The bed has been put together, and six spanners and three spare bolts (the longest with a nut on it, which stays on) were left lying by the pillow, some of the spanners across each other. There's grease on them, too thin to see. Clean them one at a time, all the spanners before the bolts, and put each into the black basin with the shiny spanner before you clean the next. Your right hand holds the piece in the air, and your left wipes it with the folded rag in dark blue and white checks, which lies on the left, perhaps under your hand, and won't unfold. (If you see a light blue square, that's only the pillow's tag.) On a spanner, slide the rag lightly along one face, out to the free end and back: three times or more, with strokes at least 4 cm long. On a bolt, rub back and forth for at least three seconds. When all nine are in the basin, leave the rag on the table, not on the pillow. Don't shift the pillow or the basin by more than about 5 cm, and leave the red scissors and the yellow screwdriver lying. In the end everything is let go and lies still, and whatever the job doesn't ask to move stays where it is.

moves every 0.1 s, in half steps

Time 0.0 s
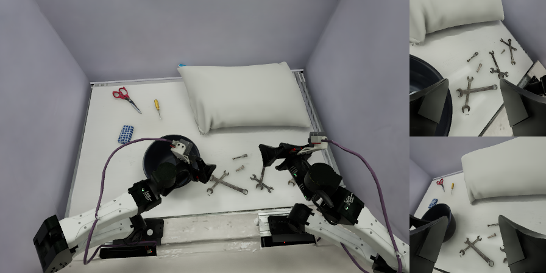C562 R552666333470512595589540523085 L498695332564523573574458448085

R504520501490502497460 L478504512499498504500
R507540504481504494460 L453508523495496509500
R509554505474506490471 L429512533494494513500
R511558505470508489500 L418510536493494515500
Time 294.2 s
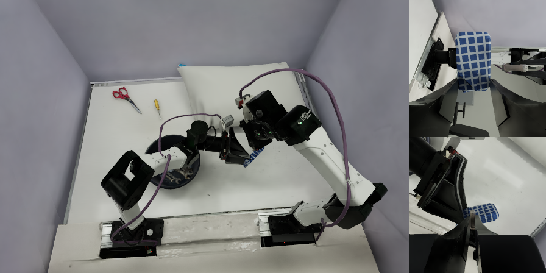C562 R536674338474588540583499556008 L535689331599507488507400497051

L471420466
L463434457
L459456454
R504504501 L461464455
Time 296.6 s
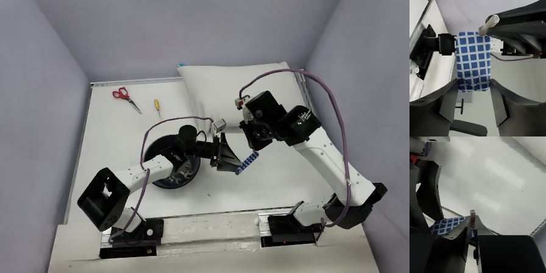C562 R536674337474589539583500556008 L527681321599507487507400497051

R498496506 L540488548
R496496505 L546480556501494498490
R497496503 L546474556503494497490
R496498501 L545474553503494497490
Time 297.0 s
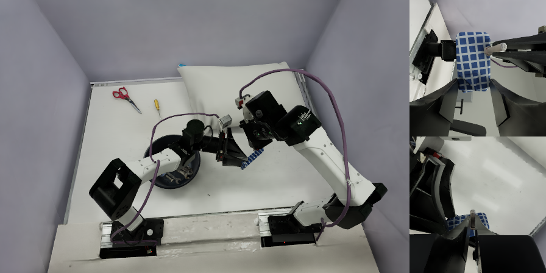C562 R536674338475588540583498556008 L532683326599508486508400497051

R496498499 L543474551503494497490
R497498497 L521476527501492496490
R497500497 L501476504501492498490
R497500495 L482476484501492498490
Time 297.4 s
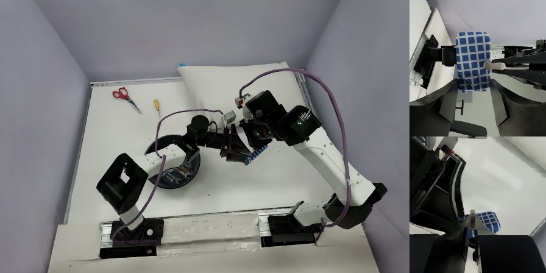C562 R536673339475588541583498556008 L536683330599508485507400497051

R499500496 L469476472501492498490
L461474463501494496490
L460472461503494497490
L463474464501494496490
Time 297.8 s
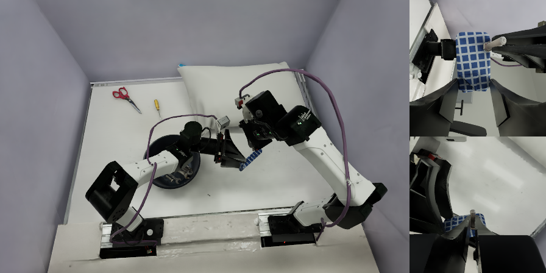C562 R536674338474588540583499556008 L530682324599508487508400497051

L466478469501494496490
L488482492
L510484516
L529484536
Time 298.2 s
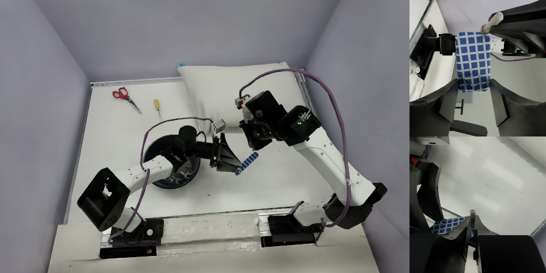C562 R536674338474588539583499556008 L527681321599507487507400496051

L540484548
L546476556
L546472554503496497490
L545470551503496497490
